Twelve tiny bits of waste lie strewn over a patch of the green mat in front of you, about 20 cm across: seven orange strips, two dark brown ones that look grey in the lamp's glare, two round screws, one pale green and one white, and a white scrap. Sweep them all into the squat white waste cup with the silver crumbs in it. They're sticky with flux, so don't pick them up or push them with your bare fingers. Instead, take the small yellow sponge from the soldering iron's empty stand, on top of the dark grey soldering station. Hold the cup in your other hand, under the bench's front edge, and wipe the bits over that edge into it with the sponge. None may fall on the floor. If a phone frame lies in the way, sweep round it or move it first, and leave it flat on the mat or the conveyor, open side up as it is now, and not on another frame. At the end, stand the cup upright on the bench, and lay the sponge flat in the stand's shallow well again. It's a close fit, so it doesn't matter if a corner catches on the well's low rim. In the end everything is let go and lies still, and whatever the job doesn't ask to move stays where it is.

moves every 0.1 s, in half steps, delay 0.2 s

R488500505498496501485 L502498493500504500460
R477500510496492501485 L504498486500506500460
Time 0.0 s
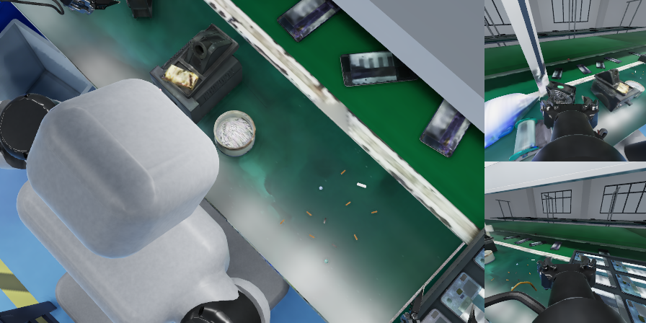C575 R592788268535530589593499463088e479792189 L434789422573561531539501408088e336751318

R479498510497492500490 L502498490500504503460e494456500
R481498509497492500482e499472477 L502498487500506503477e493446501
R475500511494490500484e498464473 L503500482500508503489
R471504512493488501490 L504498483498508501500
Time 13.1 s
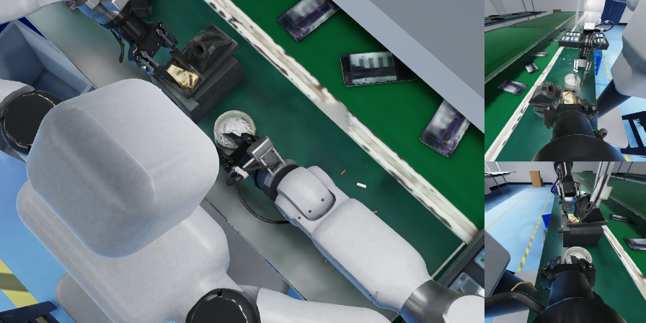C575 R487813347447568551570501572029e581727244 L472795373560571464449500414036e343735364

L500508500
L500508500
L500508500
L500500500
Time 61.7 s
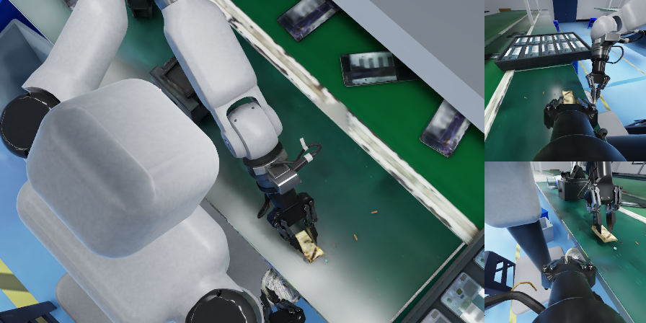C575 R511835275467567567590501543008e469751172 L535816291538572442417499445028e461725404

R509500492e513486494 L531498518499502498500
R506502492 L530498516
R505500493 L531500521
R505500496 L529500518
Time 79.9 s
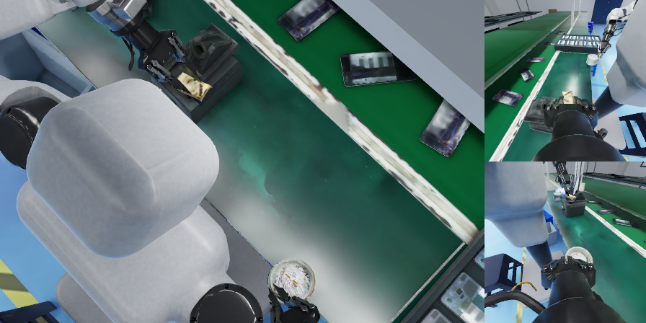C575 R515806275462567563587502550008e476731169 L478787365559571462445500416028e348756369

R520500523 L488504516
R521500524500496500493 L488504516
R520500523500494500493 L489504518500496500500e490484485
R521500521 L489504518e488478486
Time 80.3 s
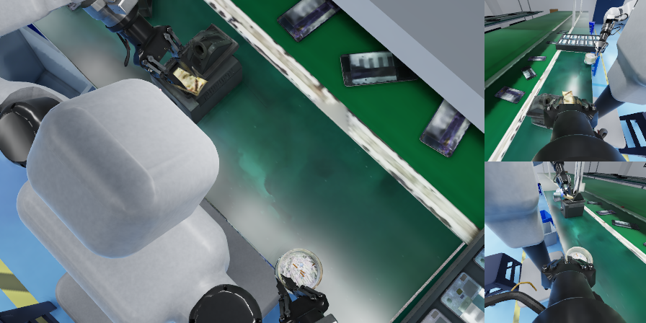C575 R518806279460567562585502552008e486734167 L475788367559572463446500416028e347753367

R520498520500498500493 L489504515
R517500520500496500493 L492506512
R517502520 L494508511
R516504518502498499493 L494508508500498500500
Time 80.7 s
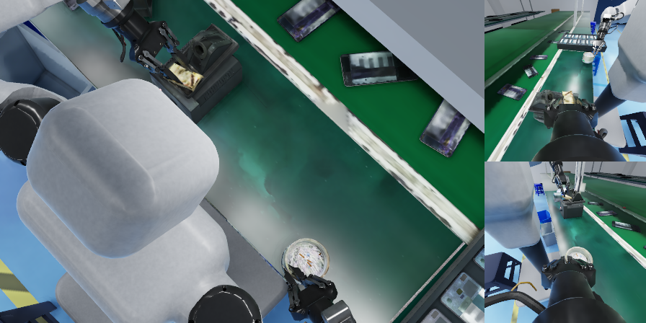C575 R521806283459567561584502555008e496736167 L474789370559572463447500415028e345751365

R513504515 L495508507e492480491
R512504514500498500493 L497508505e492474494
R510502512 L497508505
R510502512500498500493 L497506505
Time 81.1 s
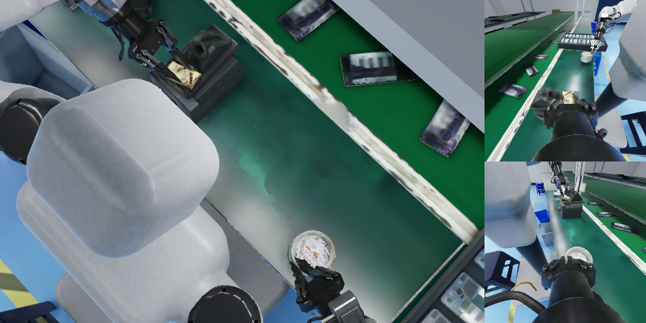C575 R525807287458568561583501556008e504738167 L473790371560572464448500415028e344750364

R509502511 L497504505500498500500
R508502509 L497504505
R505506506500498500493 L498506504e497482497
R504508505 L500508503e497478500
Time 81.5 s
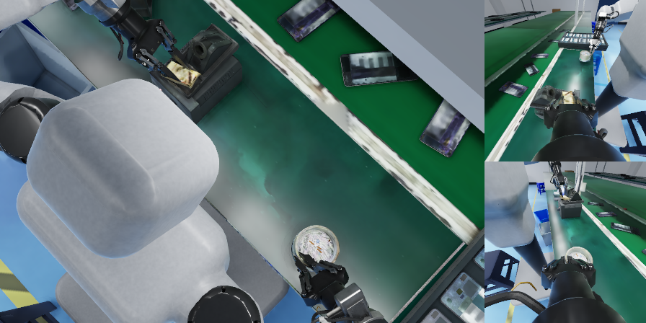C575 R526807289457568560582501557008e509738168 L472791372560572464448500414028e344748364

R504508502 L498508501
R504508502 L500508500
R504510505 L501508502
R504510505 L501508502
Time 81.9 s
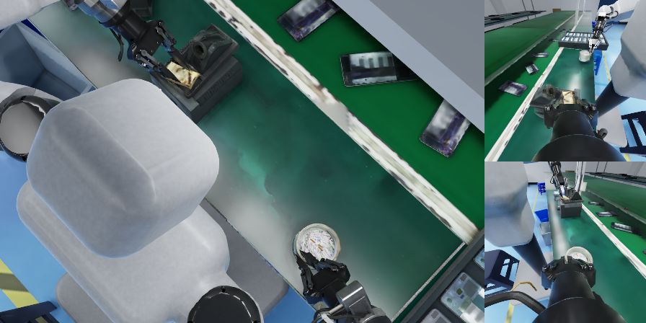C575 R527808290457568560581501558008e512738168 L472792372560572464449500414028e344746363

R504506502 L500508503
R503506500 L498508501
R502510499 L498510501e497484500
R500510500 L498510501e497482500
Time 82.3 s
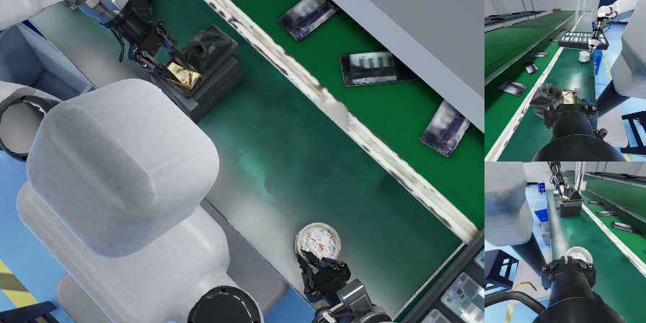C575 R527810290457568560581501558008e513738169 L472793372560572464449500414028e344745363

R500508500 L500508500
R500506500 L501506502
R502508499 L501506502
R500506497 L500504500
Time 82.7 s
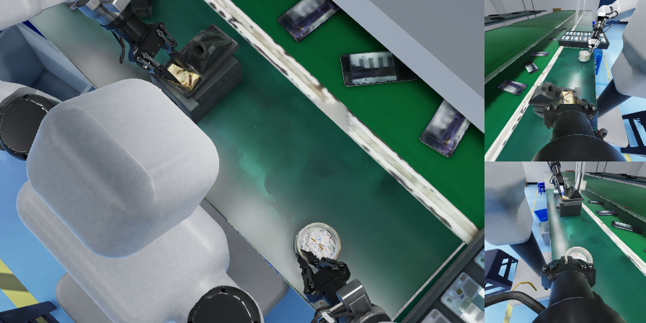C575 R527811291457568560581500558008e514738169 L472795372560572464449500414028e343743363

hold
hold
hold
R500502500498500501514 L498502501500500500514
R500500500498500501514 L498502501500500500507
